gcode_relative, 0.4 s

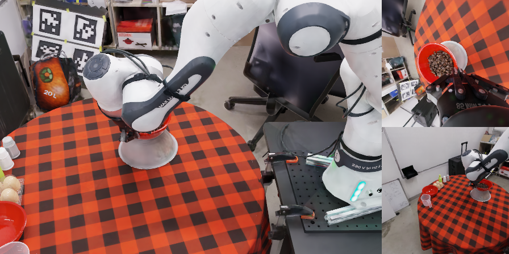R 611 -135 131, -14 -38 -91, 24 88 -40, 6. Camera 458 729 889, -1 -76 -65, -100 1 0

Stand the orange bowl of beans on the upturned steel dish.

G91 G1 X-0.5 Y-0.4 Z-2.7 A0.0 B0.0 C0.0 S0.0
